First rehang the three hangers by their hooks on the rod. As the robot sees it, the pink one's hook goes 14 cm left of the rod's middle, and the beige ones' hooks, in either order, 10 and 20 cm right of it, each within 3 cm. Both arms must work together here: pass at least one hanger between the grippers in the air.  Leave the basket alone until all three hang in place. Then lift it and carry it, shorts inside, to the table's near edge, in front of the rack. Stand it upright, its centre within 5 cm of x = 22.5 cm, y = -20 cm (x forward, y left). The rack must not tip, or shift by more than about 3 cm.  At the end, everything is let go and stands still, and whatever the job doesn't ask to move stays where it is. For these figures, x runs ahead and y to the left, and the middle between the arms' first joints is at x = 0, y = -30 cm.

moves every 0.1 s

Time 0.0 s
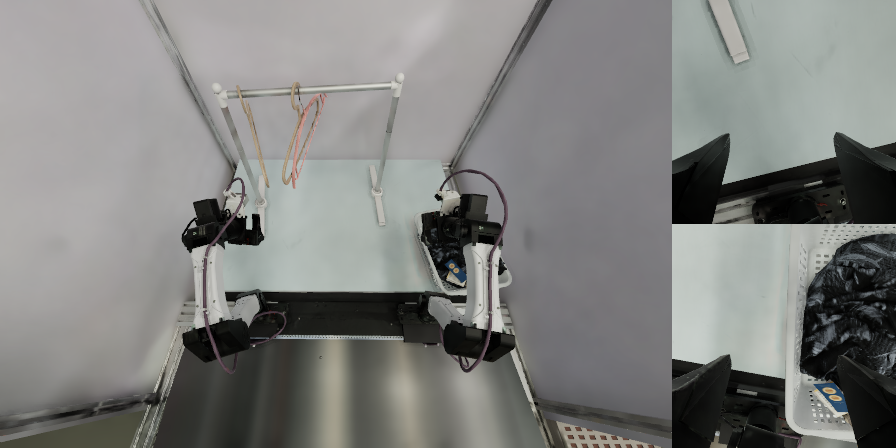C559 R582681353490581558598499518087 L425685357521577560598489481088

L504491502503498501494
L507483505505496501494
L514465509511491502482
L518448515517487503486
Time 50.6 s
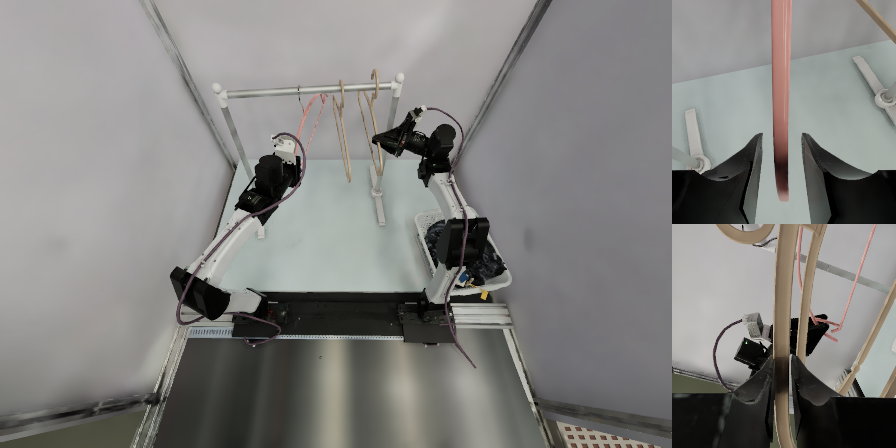C559 R528626411409486540497596528011 L465649404520526594597505478032

R499522508495500499490 L505496514504502500500
R500523505495500499490 L503492508505502499500
R499523505495500499490 L501489504505501499500
R499522504495500499490 L501487502505501499500
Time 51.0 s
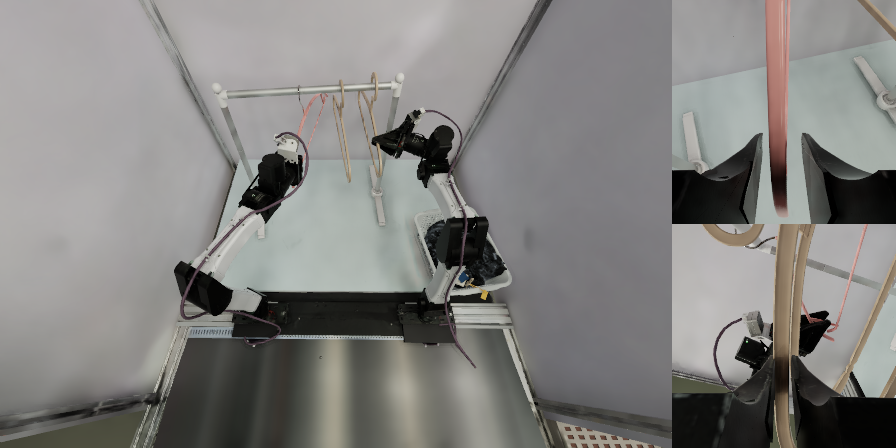C559 R528628412410487541497597526011 L466650406521526594597505477032

R499517504497500499490 L501489502504501499500
R499515503 L501490501504501499500
R499515503497500500532 L501490501504501499468
R500515503497500500532 L500492501503501499468
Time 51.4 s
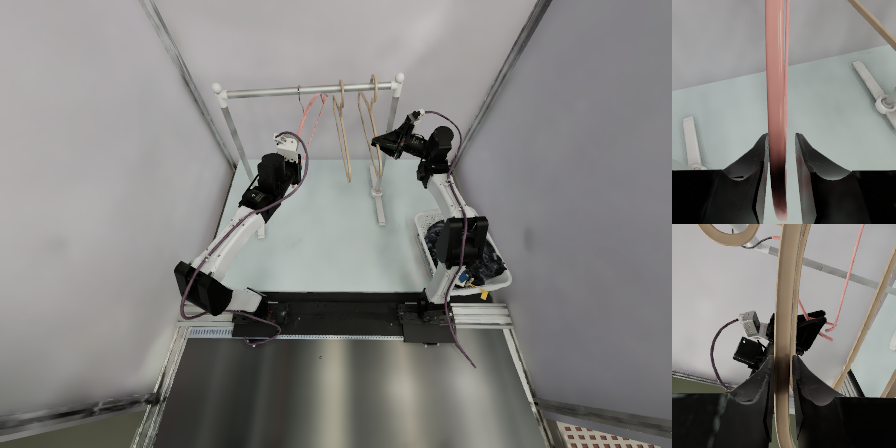C559 R528629412410487541498597525012 L466649407521524595597505477021

R500513503498500500529 L500495500502501499480
R499508502 L500498499500500500493
R499505502 L500498499500500500493
R499504502 L500498499500500500493
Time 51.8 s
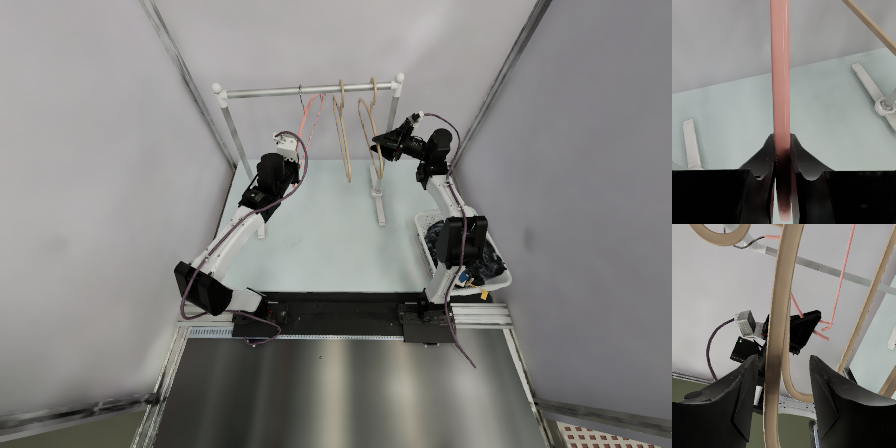C559 R528631412410487541498597525041 L466648407522523595597505476009

R500504502 L500497499
R500503501 L500498499
L500498499
L499498499
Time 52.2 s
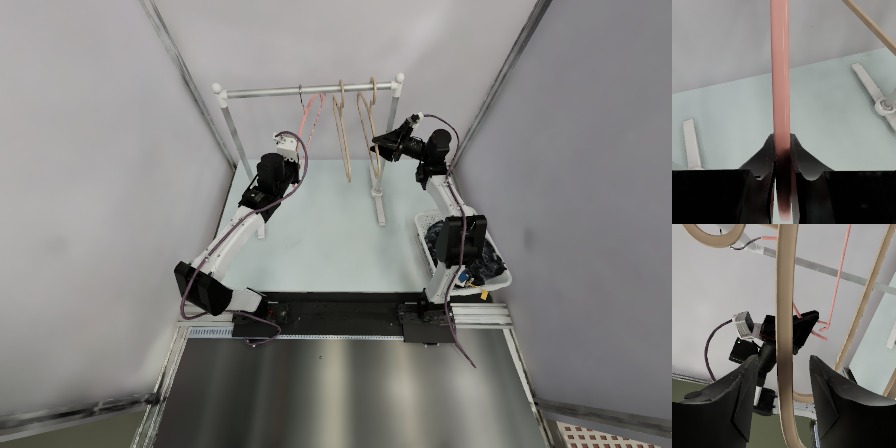C559 R528633413410488541498597524041 L466648407522523595597505476009

L499498499
L500498499
L500497499
L500498499
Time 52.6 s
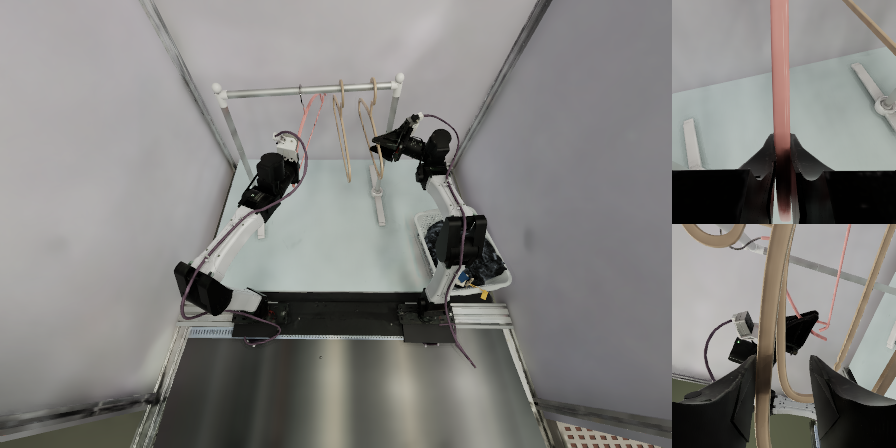C559 R528633413410488541498597524041 L466648407522523595597505476009

hold
hold
hold
hold
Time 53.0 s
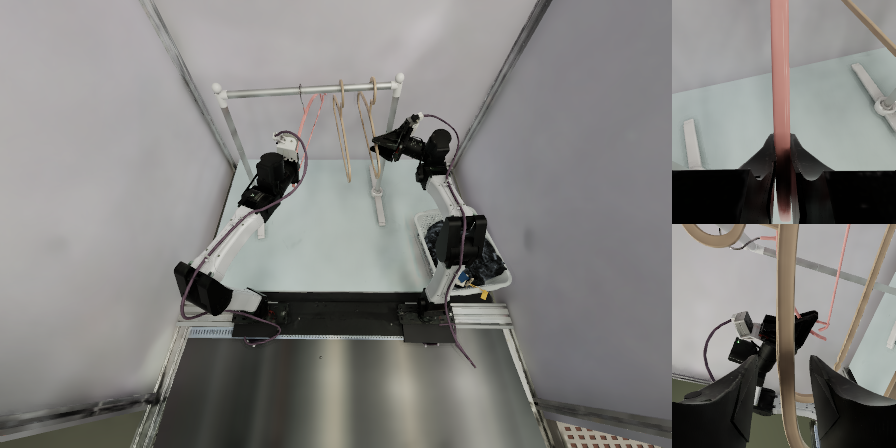C559 R528633413410488541498597524041 L466648407522523595597505476009

hold
hold
hold
hold
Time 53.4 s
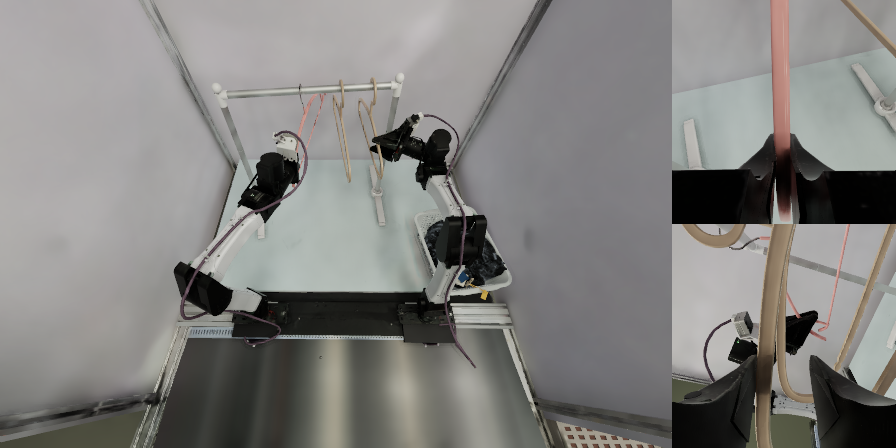C559 R528633413410488541498597524041 L466648407522523595597505476009

hold
hold
hold
hold
